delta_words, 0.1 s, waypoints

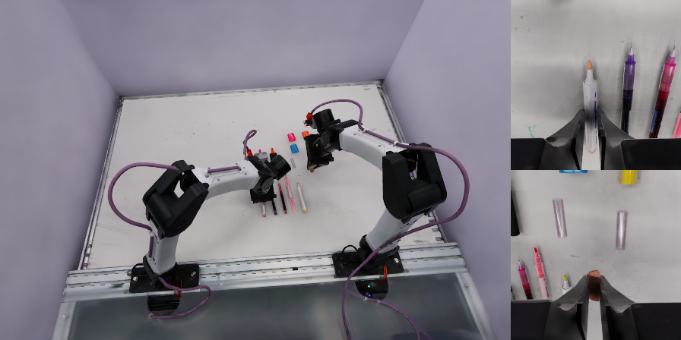R 176 832 478, -22 93 29, 97 17 19, 12. L 5 873 369, -3 95 31, 99 -2 15, 12. Camera 889, -2 87 48, 100 2 0

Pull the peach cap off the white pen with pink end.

R right 15 down 2 near 1 tipaway 2 tipleft 1 close 11 L left 2 down 7 away 1 tipaway 1 ccw 1 tipleft 2 close 12
